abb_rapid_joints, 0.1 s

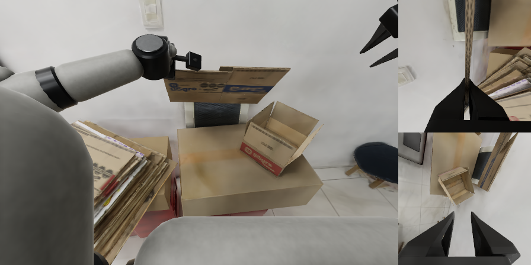R joints -99 96 -71 -111 13 -14 -70, 420 -307 500, 44 17 -88, 82 34 47, 34. L joints -55 54 -47 -128 -36 60 -67, 590 169 381, 66 9 -74, -74 0 -67, 4. Torso joints 656. Base. Camera 64 60 622, 71 -1 -70, 0 -100 1
T_ROB_R: MoveAbsJ [-99.3,95.6,-70.7,-111.1,13.3,-14.1,-69.6], vmax, fine, tool0;
T_ROB_R: g_MoveTo 33.8;
T_ROB_L: MoveAbsJ [-55.2,54.2,-47.2,-128.4,-35.6,59.6,-67.1], vmax, fine, tool0;
T_ROB_L: g_MoveTo 4.1;
Set_torso [655.6];
Set_base [0.0,0.0,0.0];

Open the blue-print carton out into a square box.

T_ROB_R: MoveAbsJ [-100.1,95.5,-71.7,-110.8,13.3,-14.1,-69.6], vmax, fine, tool0;
T_ROB_R: g_MoveTo 34.6;
T_ROB_L: MoveAbsJ [-54.9,54.2,-47.7,-128.4,-35.7,59.7,-66.2], vmax, fine, tool0;
T_ROB_L: g_MoveTo 0.0;
Set_torso [660.9];
Set_base [-0.2,0.1,0.0];
